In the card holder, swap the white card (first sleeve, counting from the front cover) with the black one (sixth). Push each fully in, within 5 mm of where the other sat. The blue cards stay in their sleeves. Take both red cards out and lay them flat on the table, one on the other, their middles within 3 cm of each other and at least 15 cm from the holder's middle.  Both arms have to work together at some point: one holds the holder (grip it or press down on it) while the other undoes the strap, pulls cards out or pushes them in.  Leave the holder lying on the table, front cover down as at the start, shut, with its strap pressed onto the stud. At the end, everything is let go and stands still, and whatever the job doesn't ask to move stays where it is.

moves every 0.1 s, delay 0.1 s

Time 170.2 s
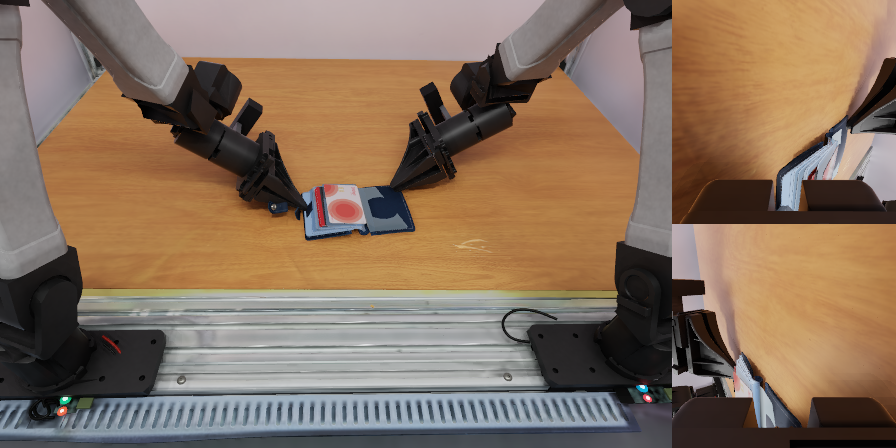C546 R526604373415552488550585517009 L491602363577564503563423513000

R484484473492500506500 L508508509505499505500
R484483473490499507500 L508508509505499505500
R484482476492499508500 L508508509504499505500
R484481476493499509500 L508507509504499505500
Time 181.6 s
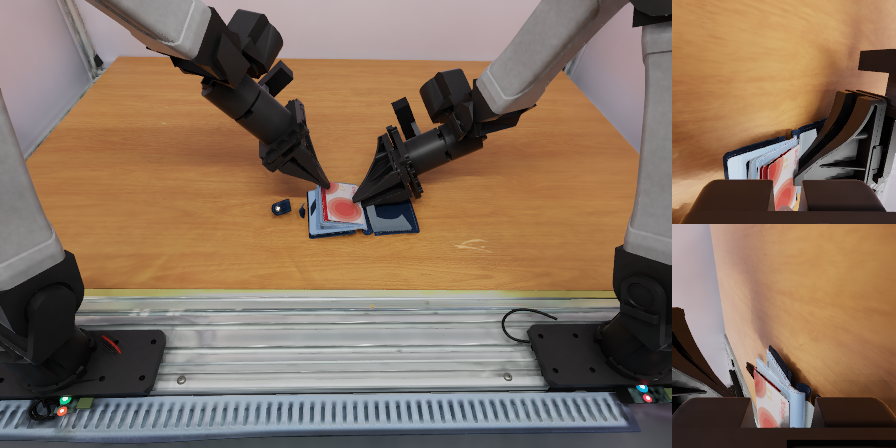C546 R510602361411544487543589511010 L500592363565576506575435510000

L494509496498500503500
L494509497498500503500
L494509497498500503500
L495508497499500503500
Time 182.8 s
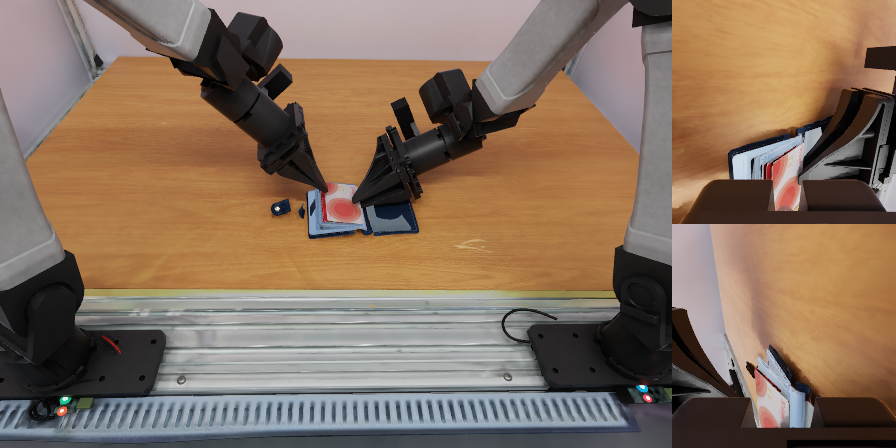C546 R510602361411545487543589511010 L499593363563577505577437510000

hold
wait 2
L502503499500503497500
L504507499500506494500
L504508498500506494500
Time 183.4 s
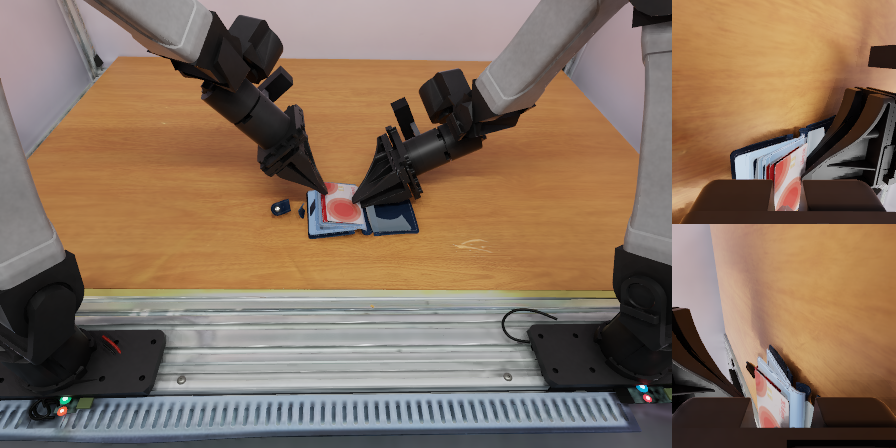C546 R510602361411545487543589511010 L499595362563577504577437509000

L502505498500504495500
L501502499500502496500
L501502501500501496500
L500502501
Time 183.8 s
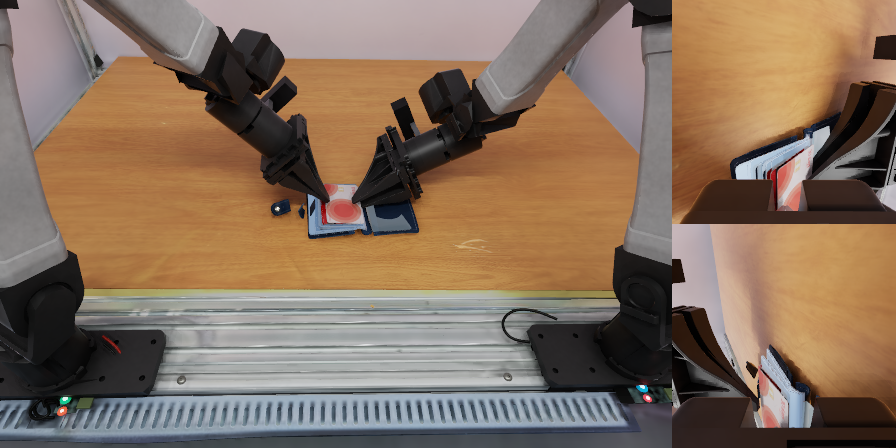C546 R510602361411544487543589511010 L500597362566575502575434506000

hold
L500502501
L501503502
L501505502
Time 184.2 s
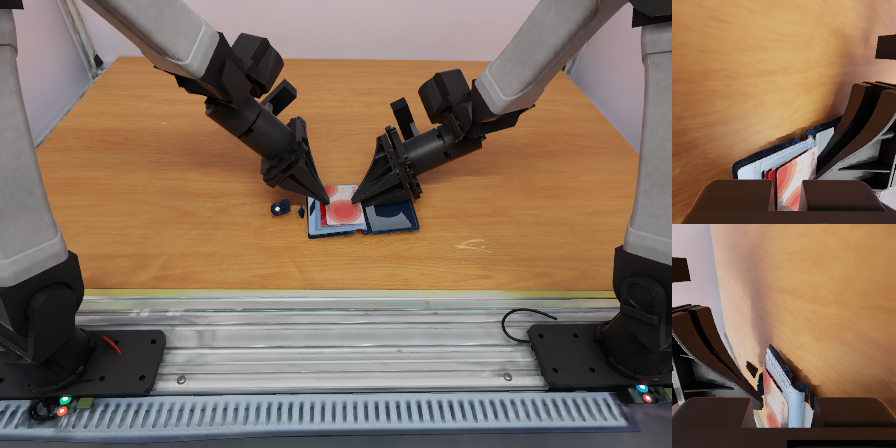C546 R510602361411544486543589511010 L500598362567575501574433506000

L501507502
L500507502
L499507502
L498507501
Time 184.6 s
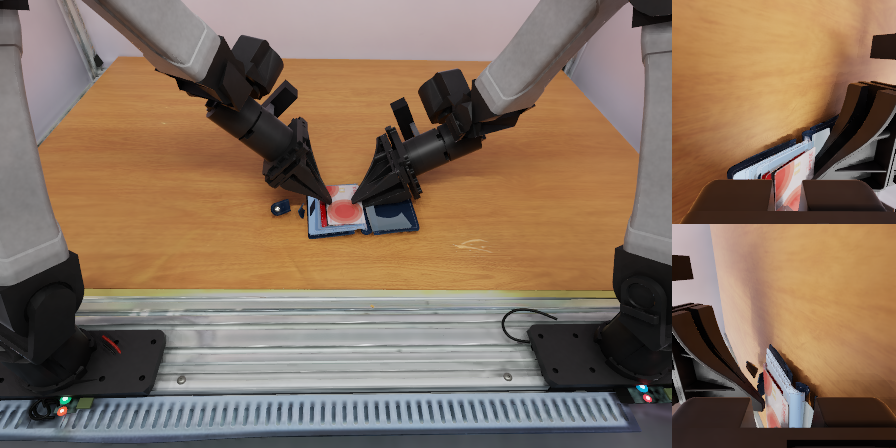C546 R510602361411545487543589511010 L500598362569573501573431506000

L498507501
L498507501
L498506501
L498506501
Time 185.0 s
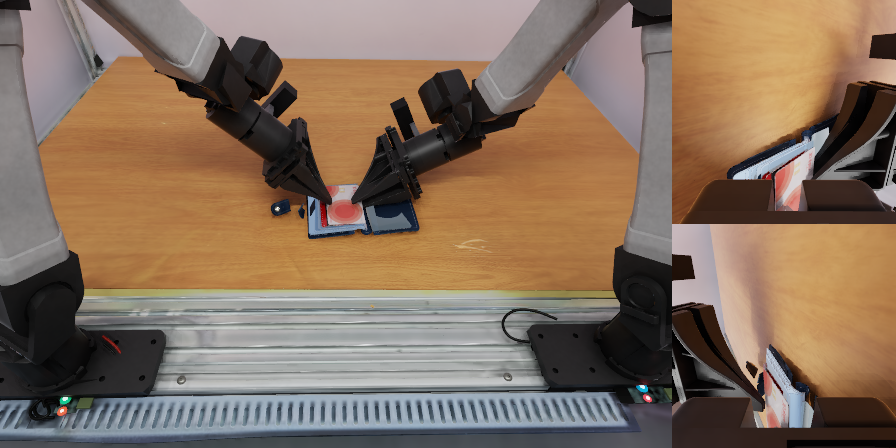C546 R510602361411545487543589511010 L500598362570572500572431506000

L498506501
L498506501
L498506501
L498506501500499503500
L498506501500499503500
L498506501500499503500
L498506502500499503500
R504498501500501500500 L498506502500499503500
R507497501500502500500 L498506502500499503500
R509496501500503500500 L498506502500499503500
R512496501500504500500 L498506502500498503500
R512493501501504500500 L497506502500498503500
R512492502501504500500 L497506502500498503500
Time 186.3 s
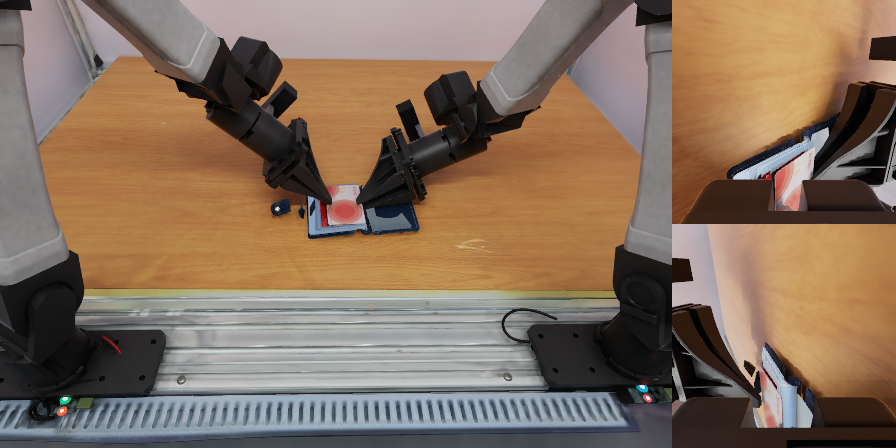C546 R512603361411545488544589509010 L500598362570572500572430506000

R506489502503503493500 L497506502500498503500
R500487502503501486500 L498506502500499503500
R495485505506500482500 L498506501500499503500
R489483512511499481500 L498506502500499503500
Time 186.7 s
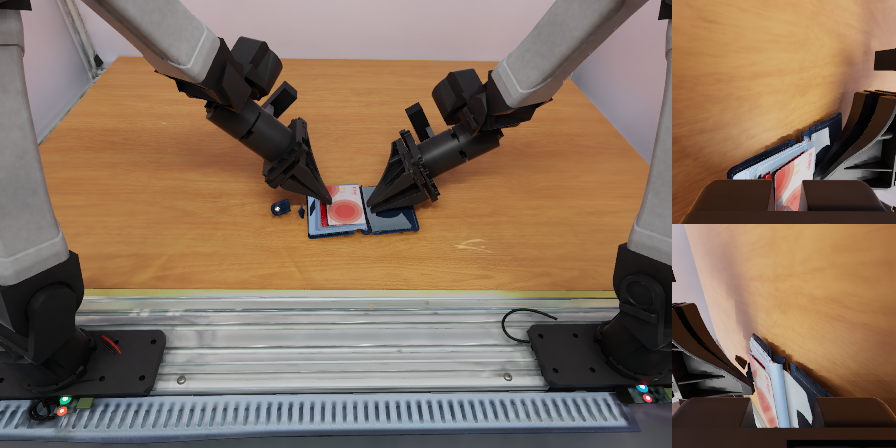C546 R516602358415551488551586501010 L500598362570572500572430506000

R488486515513499488500 L497506502500498503500
R489490515512500494500 L498506502500498503500
R490495511508500497500 L498506502500499503500
R491494508505500499500 L497506502500498503500
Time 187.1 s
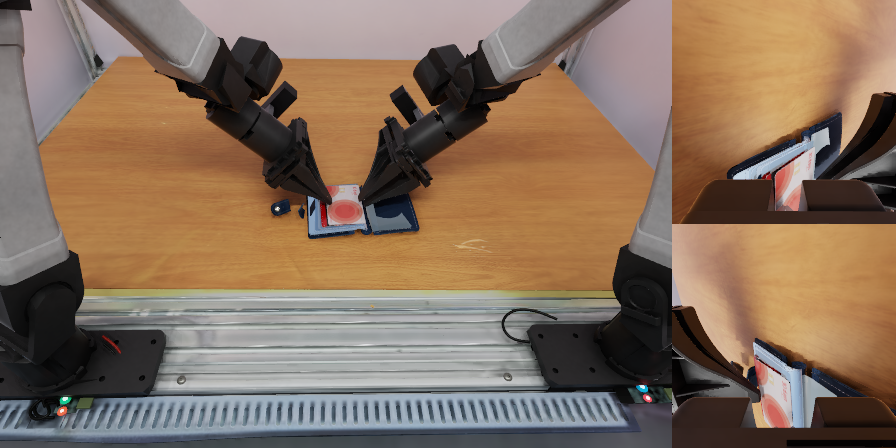C546 R513600359424565489564576507010 L500598362570572500572430506000

R492492508505500500500 L497506502500498503500
R494491508504500501500 L498506502500499503500
R494491508504500501500 L498506501500499503500
R494491509504500501500 L498506502500499503500
R494491509504500501500 L497506502500498503500
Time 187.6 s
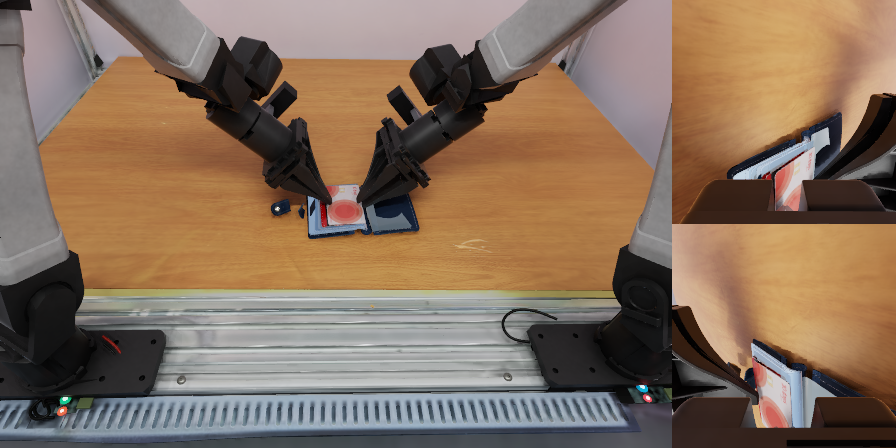C546 R512600359425566490565575508010 L500598362570572500572430506000

R495492507504500501500 L497506502500498503500
R497495502 L498506502500499503500
R499497500 L498506501500499503500
R499497500 L498506502500499503500
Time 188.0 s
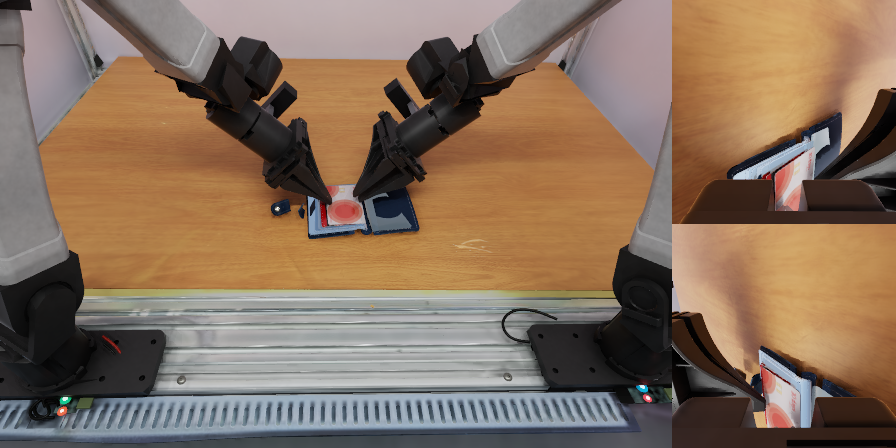C546 R511599361425566491565575510010 L500598362570572500571430506000

R500497501 L497506502500498503500
R500498500 L497506502501498503500
L498506502500499503500
L497506502500498503500
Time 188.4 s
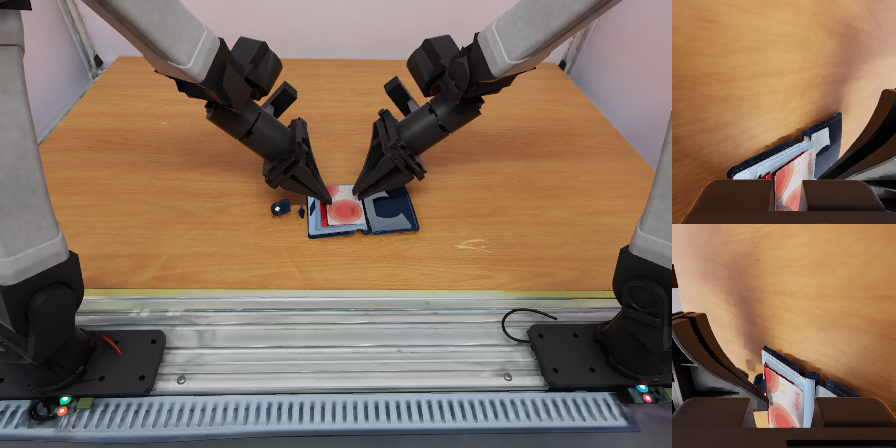C546 R511598361425566492565575511010 L500598362570572500571430506000

L497506502500498503500
L498506502500499503500
R501503499 L498506502500499503500
R501506499 L498506502500498503500
R501508498 L498506502501498503500
R502511497 L497506502500498503500
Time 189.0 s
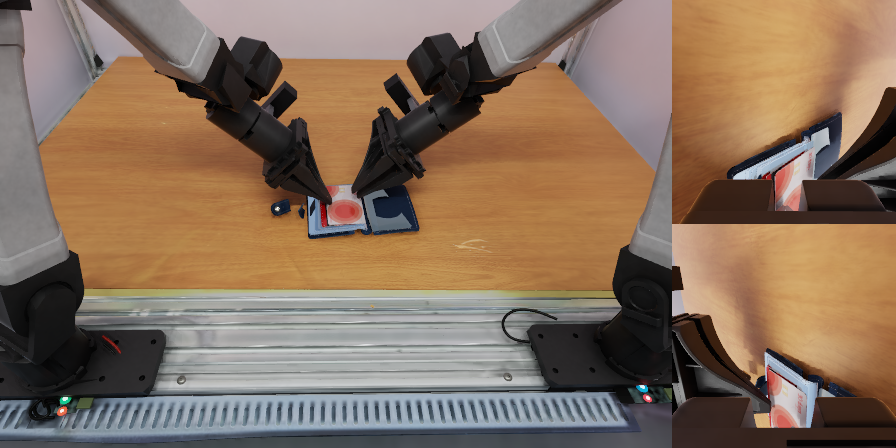C546 R510598362424565493564576512010 L500598362570572500571430506000

R503514495497500499500 L497506502500498503500
R504517494496500498500 L497506502500498503500
R505519492495500498500 L497506502500498503500
R506522491494500497500 L497506502500498503500
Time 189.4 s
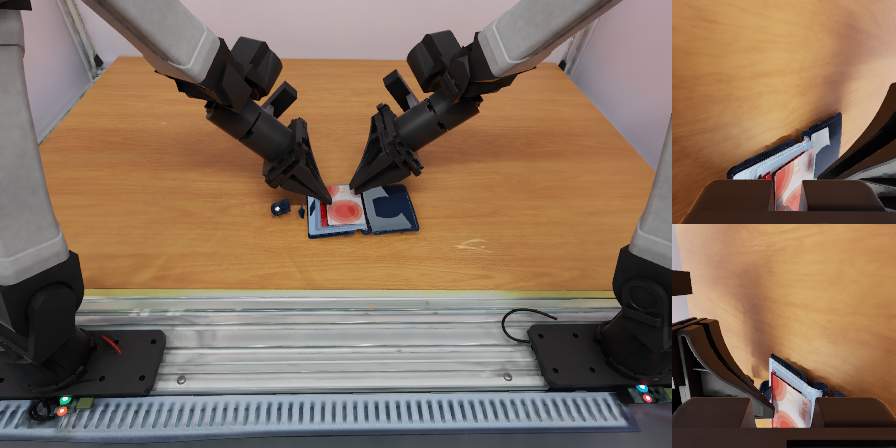C546 R510597364423564495563576514010 L500598362570572500571430506000

R508522490494500497500 L498506502500499503500
R510522490493500497500 L498506502500499503500
R512521490493500497500 L498506502500499503500
R512520490494500497500 L497506502501498503500
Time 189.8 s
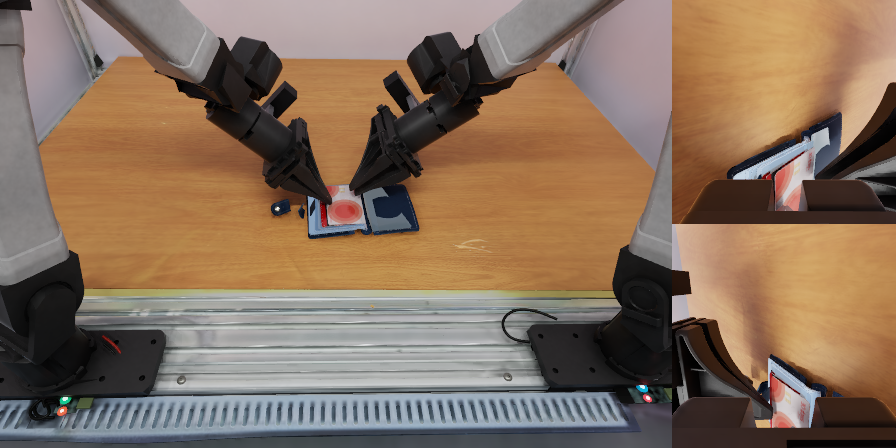C546 R510598364423564496563577515010 L500598362570572500571430506000

R513520490494500497500 L497506502501498503500
R514518491494500497500 L497506502500498503500
R513517492495499498500 L497506502500498503500
R514516491495499498500 L497506502500498503500
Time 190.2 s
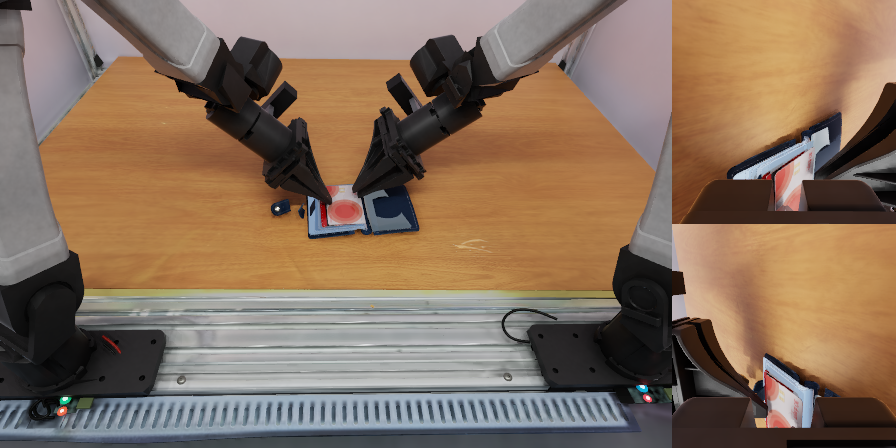C546 R511599364423564496563576514010 L500598362570572500571430506000

R512516490494499498500 L497506502500498503500
R510516489494499498500 L498506501500499503500
R509515489494499498500 L498506501500499503500
R508515489494499498500 L497506502500498503500
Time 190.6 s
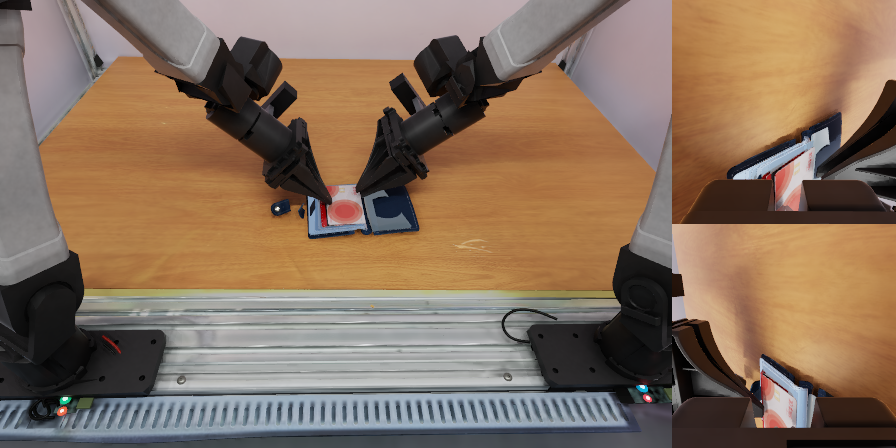C546 R512599364423564496563576514010 L500598362570572500571430506000

R508515489494499498500 L497506502501498503500
R508515489494499498500 L497506502500498503500
R507514491494499498500 L497506502500498503500
R505510494496499499500 L497506502500498503500
R502505497 L498506501500499503500
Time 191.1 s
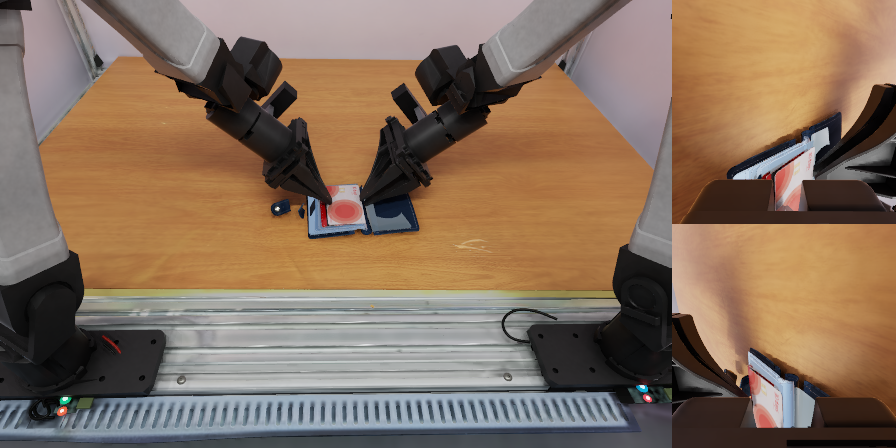C546 R514602362425565493564576511010 L500598362570571500571430506000

L498506501500499503500
L497506502501498503500
L497506502500498503500
L497506502500498503500
L497506502500498503500
L497506502500498503500
R502497500500500499500 L498506502500499503500
R505494501500500498500 L498506501500499503500
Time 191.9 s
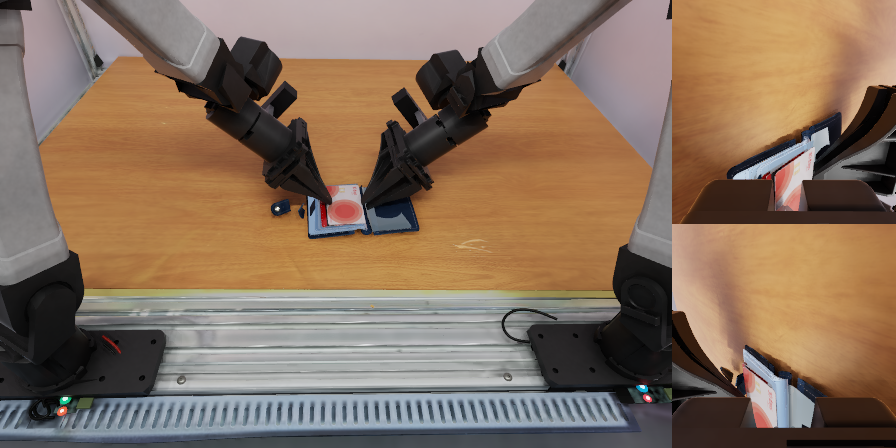C546 R514602361425565492564576511010 L500598362570571500571430506000

R507490501501500497500 L498506502501499503500
R506486506503500497500 L497506502500498503500
R502485509506500491500 L497506502500498503500
R498484513509500486500 L497506502500498503500
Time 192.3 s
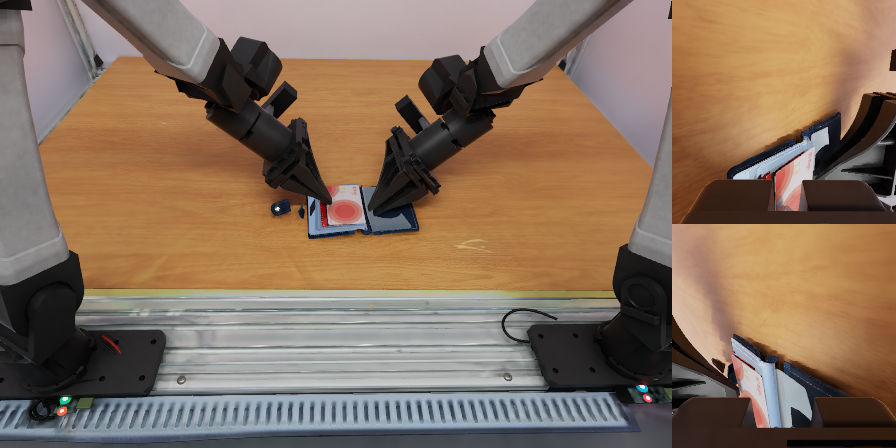C546 R517603357428568486568573505010 L500598362570571500571430506000

R495483518512500482500 L497506502500498503500
R492482518513499480500 L497506502500498503500
R492482519513500479500 L497506501500499503500
R493483519513501479500 L498506501500499503500
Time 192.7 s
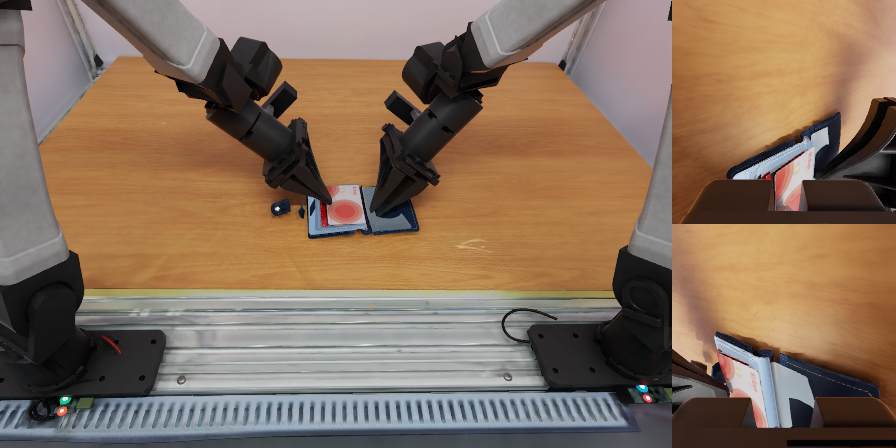C546 R518601357443581484581558508010 L500598362570571500571430506000

R494484519512502479490 L498506501500499503500
R494485518511502479490 L497506502500498503500
R494489518510502477500 L497506502500498503500
R493495516509502475500 L497506502500498503500
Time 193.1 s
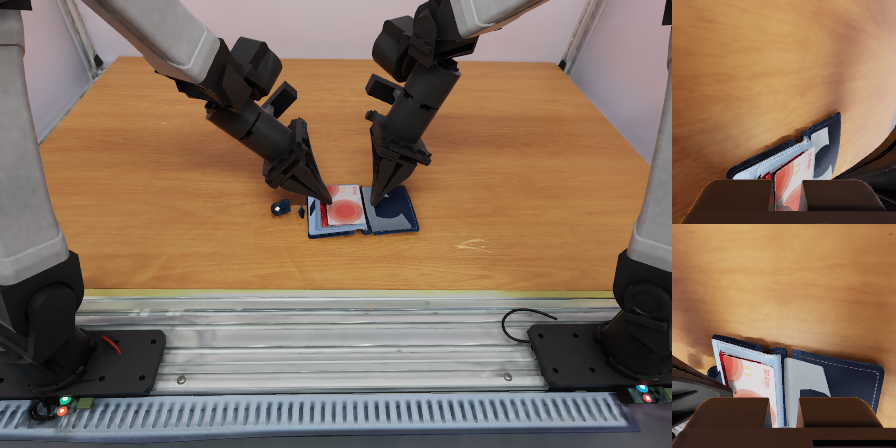C546 R517597358463592488592538513000 L500598362570571500571430506000

R494499514509503474500 L498506501500499503500
R494499514509503474500 L498506501500499503500
R493497515510503475500 L497506502500498503500
R492496517510503476500 L497506502501498503500
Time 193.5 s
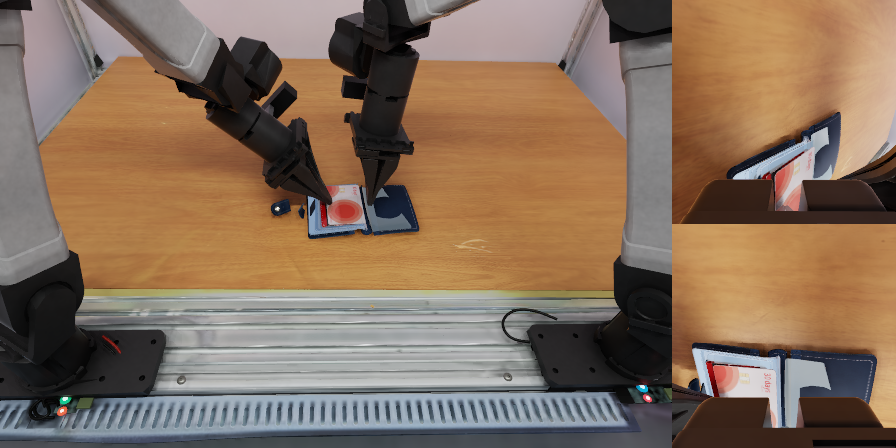C546 R516597358491599489598511516000 L500598362570571500571430506000

R493499515510503484500 L497506502500498503500
R494502515509503492500 L497506501500498503500
R497499512507503497500 L497506502500498503500
R496496511506502499500 L497506501500499503500
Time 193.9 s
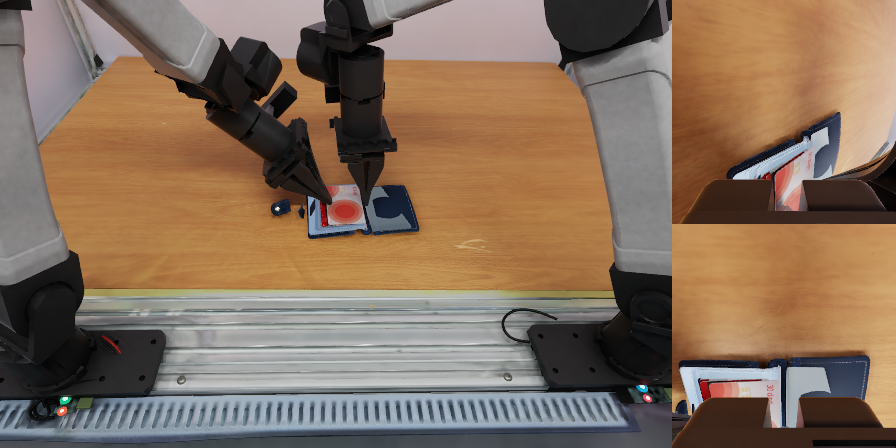C546 R515598359508599492599494516000 L500598362570571500571430506000

R494494510506502500500 L498506501500498503500
R494494509505502500500 L498506501501499503500
R494494508505502500500 L497506502500498503500
R493494508504501501500 L497506502500498503500
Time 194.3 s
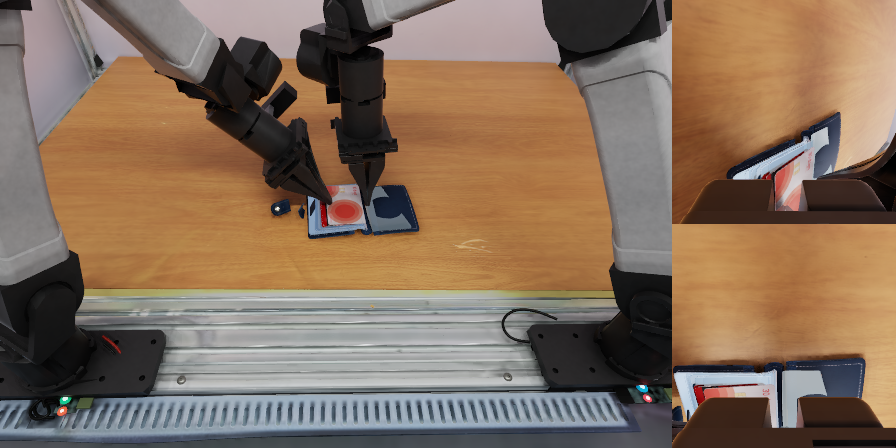C546 R515598360509599494599492515000 L500598362570571500571430506000

R494495506504501501500 L497506502500498503500
R496497503 L497506502500498503500
L497506502500498503500
R499499500 L497506501500499503500
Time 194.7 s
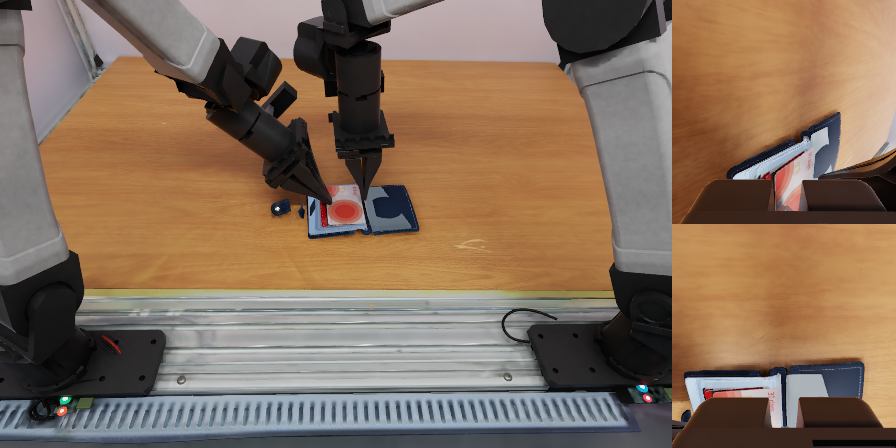C546 R514597361509600497599492514000 L500598362570571500571430506000

L498506501500499503500
L498506501501499503500
L497506502501498503500
L497506502500498503500
L497506502500498503500
L497506502500498503500
R498499500 L497506502500498503500
R495499500 L497506502500498503500
R495499500 L498506501500499503500
R496499500 L498506501500499503500
R499504499 L497506502500498503500
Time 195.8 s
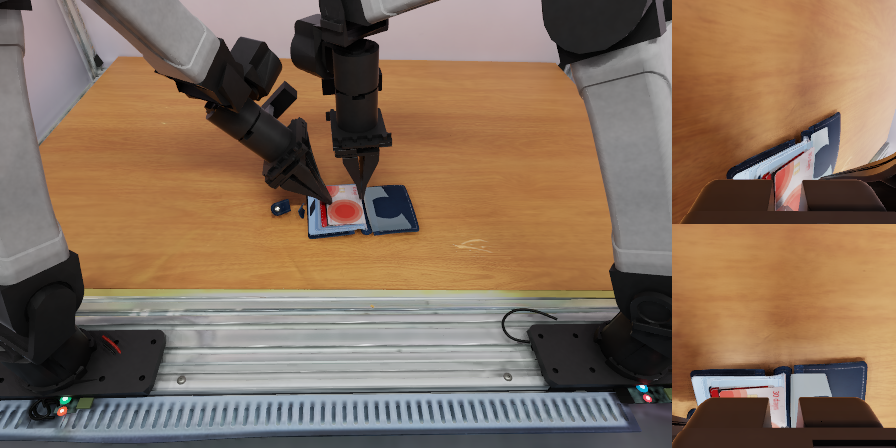C546 R513597362508600498599492514000 L500598362570571500571430506000

R500507499 L497506502500498503500
R500509499 L497506501500498503500
R501512498 L498506501500499503500
R503514497498500498500 L497506501500498503500
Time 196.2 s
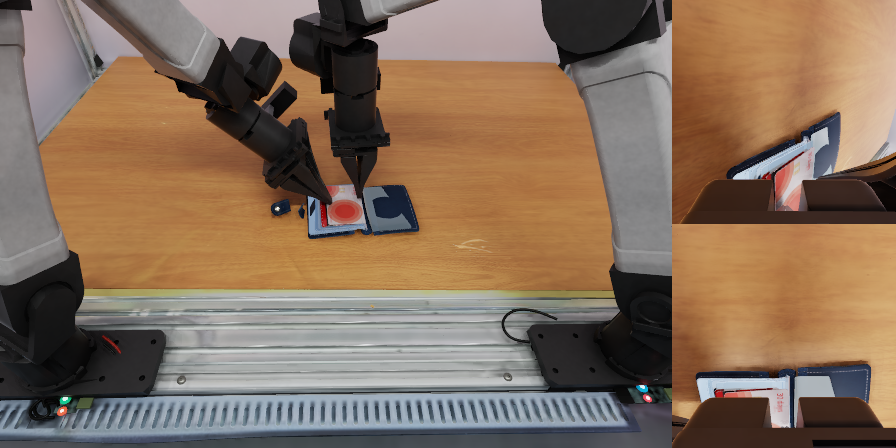C546 R512597362507600499599494514000 L500598362570571500571430506000

R504516495497500497500 L497506502501498503500
R505516494497500497500 L497506502500498503500
R505514494497500497500 L497506502500498503500
R506512493497500497500 L497506502500498503500
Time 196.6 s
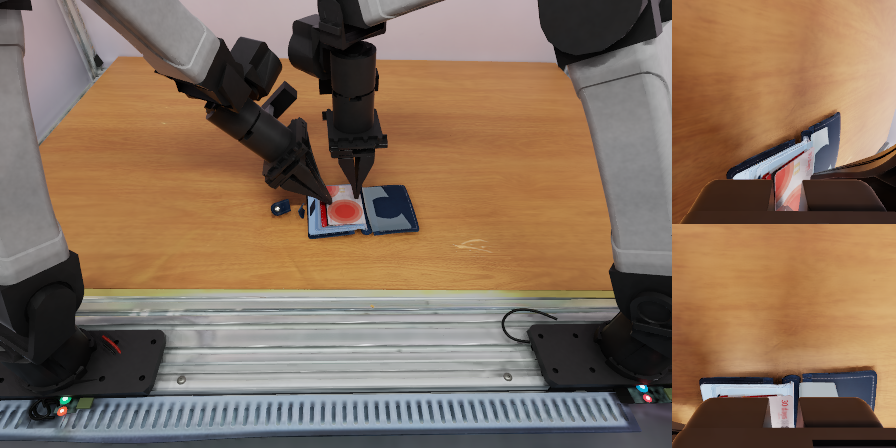C546 R511598363506600500599494514000 L500598362570571500571430506000

R507512492496500497500 L497506501500498503500
R507512493496500497500 L498506501500499503500
R507512493496500497500 L498506501500499503500
R506510493497500497500 L497506502500498503500
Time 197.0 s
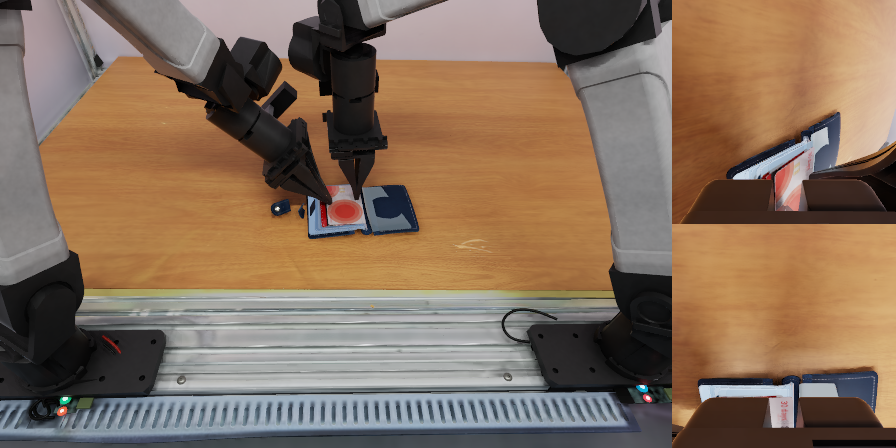C546 R511599363506600500599494514000 L500598362570571500571430506000

R505508494497500498500 L497506502500498503500
R505508495497500498500 L497506502500498503500
R505508495497500498500 L497506501500499503500
R505508495497500498500 L497506501500499503500
R505508495497500497500 L498506501501498503500
R505508495497500497500 L498506501501499503500
R505508495497500498500 L497506502500498503500
R504508495497500498500 L497506502500498504500
R504508495497500498500 L497506502500498504500
R505508495498500498500 L497506502500498504500
R506508495498500497500 L497506502501498504500
R508508495498500497500 L497506502501498504500
R509507495497500498500 L497506502501498504500
R511507495497500498500 L497505502501498503500
R512507495497500497500 L497505502501498503500
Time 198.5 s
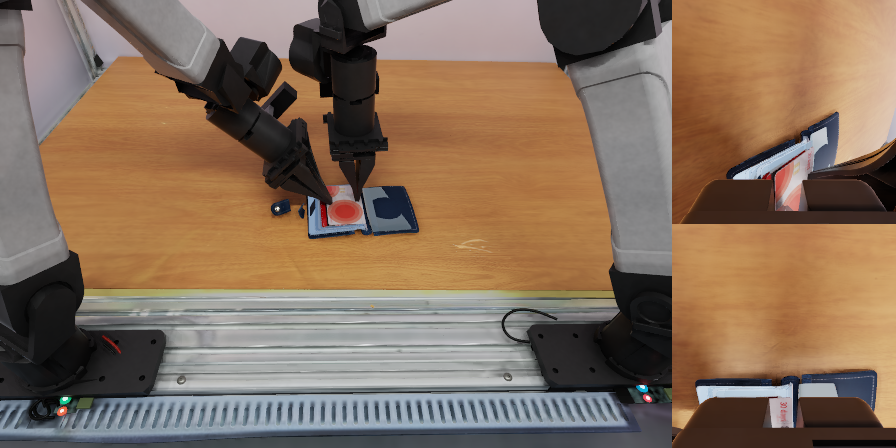C546 R512599363506600500599494514000 L501598362570571500571430506000

R512507494497500497500 L497505502501498503500
R512507494497500497500 L497505502501499503500
R512507494497500497500 L497505502501499503500
R512507494497499496500 L497505502501499503500
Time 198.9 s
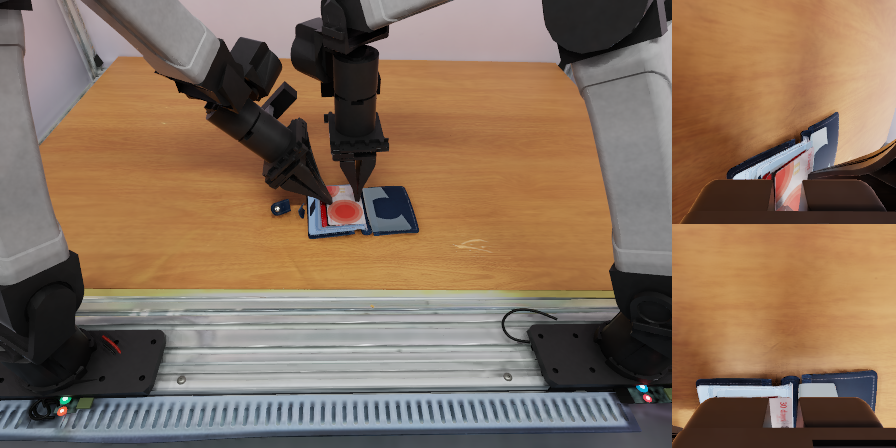C546 R512599363505600500599495514000 L501598362570571500571430506000

R512507494497499496500 L497505502501499503500
R512507494497499496500 L497505502501499503500
R512507494497499496500 L497505502501499503500
R512507494497499496500 L497505502501499503500
R512507494497499496500 L497505502501499503500
R512507494497499496500 L497505502501499503500
R512507494497499496500 L497505502501499503500
R512507494497499496500 L497505502501499503500
R512507494497499496500 L497505502501499503500
R512507494497499496500 L497505502501499503500
R512507494497499496500 L497505502501499503500
R512507494497499495500 L497505502501499503500
R512507494497499495500 L497505502501499503500
R512506494497499496500 L497505502501499503500
R512506494497499496500 L497505502501499503500
R513505494497499496500 L497505502501499503500
R513505493497499496500 L497505502501499503500
R513504493497499496500 L497505502501499503500
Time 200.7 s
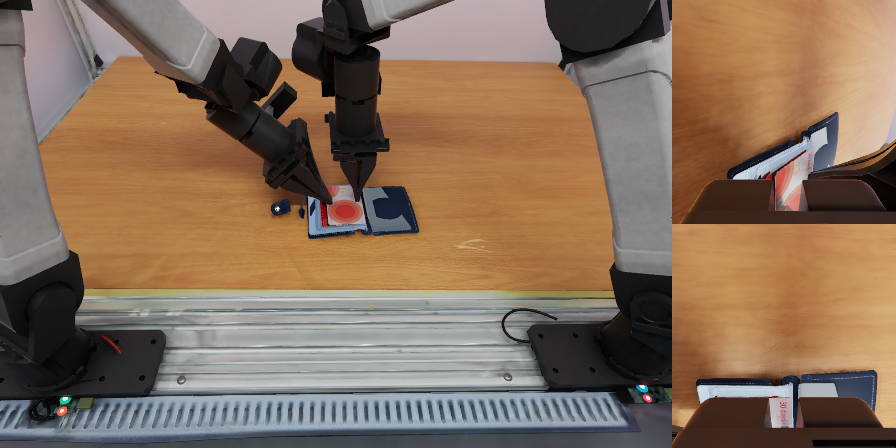C546 R512599363504600500599496513000 L501598362570571500571430506000

R513504493497499496500 L497505502501499503500
R514503493497499496500 L497505502501499503500
R514503493497499496500 L497505502501499503500
R514503493497499496500 L497505502501499503500
R514503494497499496500 L497505502501499503500
